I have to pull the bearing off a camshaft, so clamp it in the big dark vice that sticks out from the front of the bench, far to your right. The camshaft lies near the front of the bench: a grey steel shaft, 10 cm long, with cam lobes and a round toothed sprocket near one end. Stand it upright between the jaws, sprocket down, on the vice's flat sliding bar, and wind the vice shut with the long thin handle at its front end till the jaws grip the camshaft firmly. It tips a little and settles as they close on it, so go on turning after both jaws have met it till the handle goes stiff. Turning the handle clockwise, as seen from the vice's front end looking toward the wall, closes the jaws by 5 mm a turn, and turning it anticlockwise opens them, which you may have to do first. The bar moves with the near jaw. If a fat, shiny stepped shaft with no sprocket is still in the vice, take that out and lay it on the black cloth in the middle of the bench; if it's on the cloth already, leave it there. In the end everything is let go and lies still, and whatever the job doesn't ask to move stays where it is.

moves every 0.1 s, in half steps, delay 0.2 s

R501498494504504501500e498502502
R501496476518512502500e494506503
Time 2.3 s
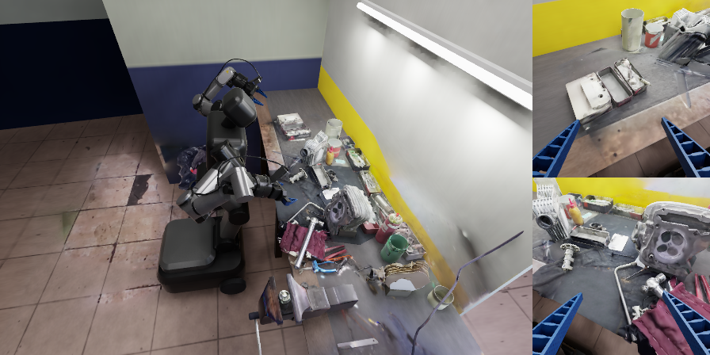C544 R527712443567560543552503415101e427707418 L499711645581556482478501403101e398712639

R501494450536524505500e487510508
R499496421552536507500e478516515
R494500396566546507500e473520519
R484510371576556508500e468524524
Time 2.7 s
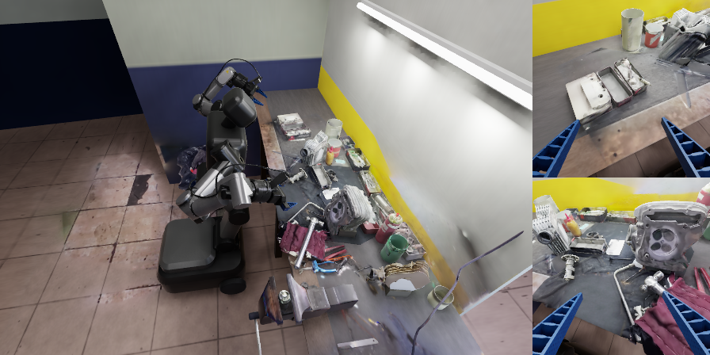C544 R527711436571554545542519411101e426708419 L499711645581556482478501403101e398712639

R468524348582562507500e466526528
R448540333584566506500e466528530
R427558326584568504500e465528532
R406572330581570501500e465526534
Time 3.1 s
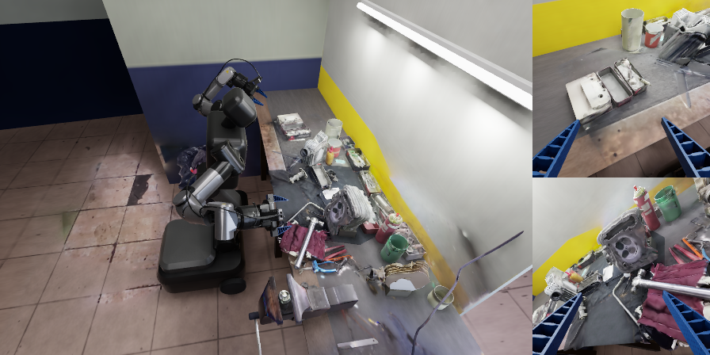C544 R523713409586534538507567426101e420713424 L499711645581556482478501403101e398712639

R389586341577568499500e467524534
R376592362569564497500e471522532
R374592386559558498500e476520531
R385582413547548498500e480516526
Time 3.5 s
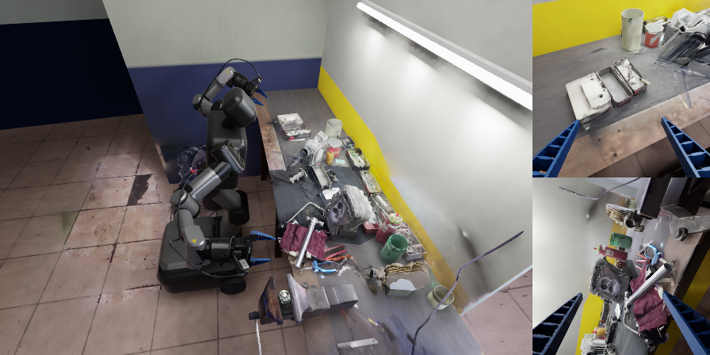C544 R504727376598519509483596478101e414717430 L499711645581556482478501403101e398712639

R407566441535536499500e485510518
R440542465522524499500e490506513
R471518488510510499500e495504507
R490506499
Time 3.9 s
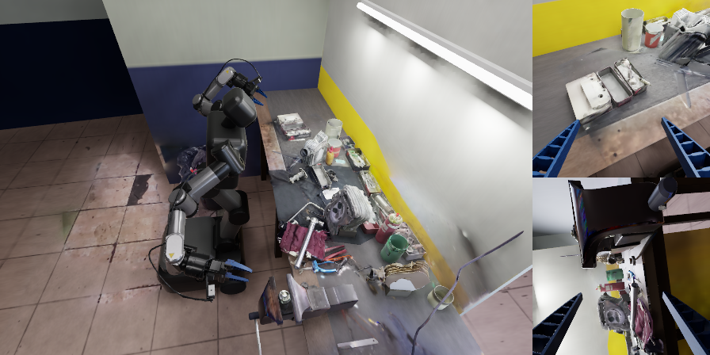C544 R483742360597519483483597515101e410720434 L499711645581556482478501403101e398712639

R496502499
hold
R496502499
R496502499
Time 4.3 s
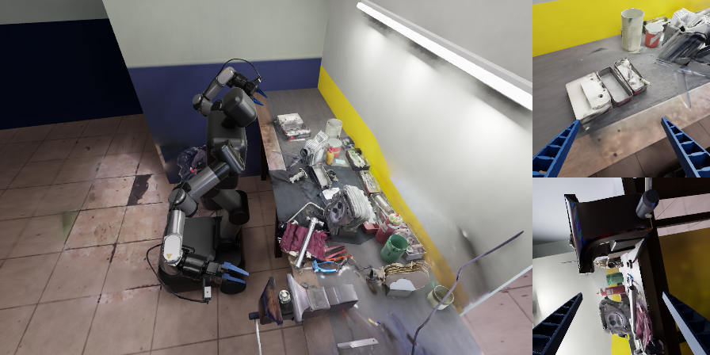C544 R482743359597519482484597516101e411721434 L499711645581556482478501403101e398712639

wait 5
R502514472500510500500e509510495
R503548407504530503500e535530479
R505584349512552502500e568550463
R511598332516560498500e591554454
R513594360516554498500e590544460
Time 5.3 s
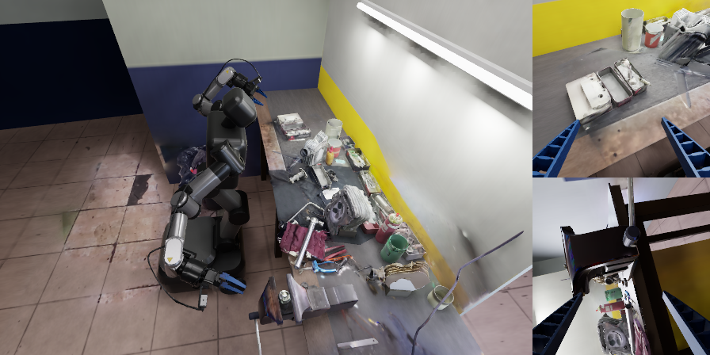C544 R480751346592522467485596522101e414725433 L499711645581556482478501403101e398712639

R516562415510536497500e564526475
R517516468503512496500e528508488
R511496491
R509492495
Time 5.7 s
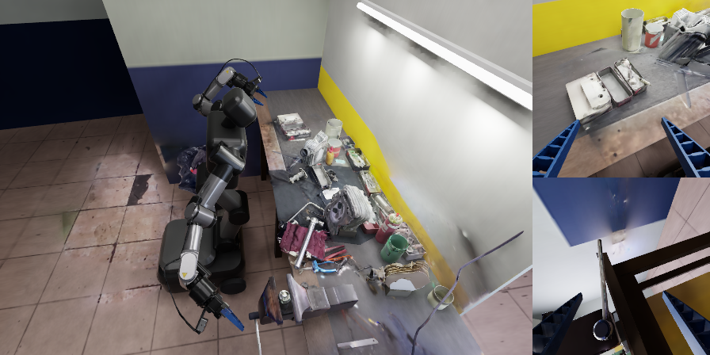C544 R480768323577526441495594535101e428733426 L499711645581556482478501403101e398712639

R510492497
R510490497
R510490497
R506492499
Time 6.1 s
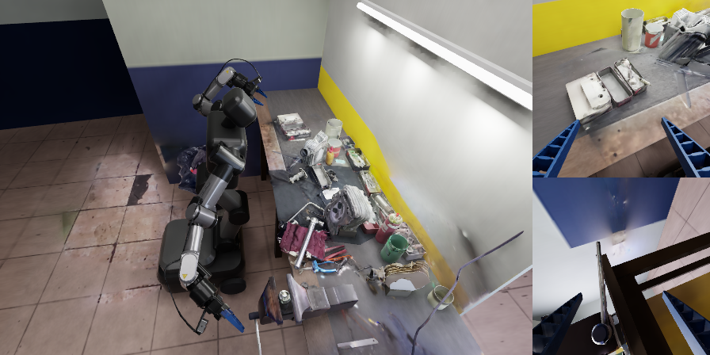C544 R480768323577526441495594535101e429732426 L499711645581556482478501403101e398712639

R502496498
hold
hold
hold
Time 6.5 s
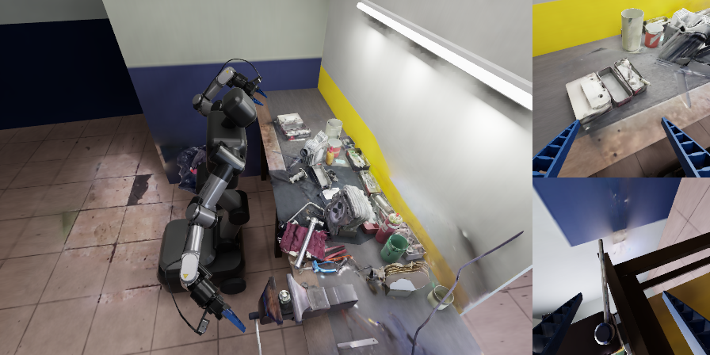C544 R481767322577526441495594534101e430732425 L499711645581556482478501403101e398712639

hold
R510502497500500502460
R521504495500500502460
R527504494500500500460
